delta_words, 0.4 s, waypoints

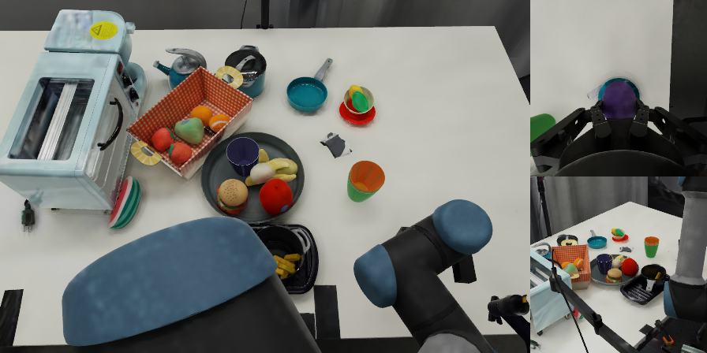R 281 766 171, 0 100 0, -8 0 -100, 55. Camera 811, 0 89 46, 100 0 0

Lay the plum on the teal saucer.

R down 1 close 33
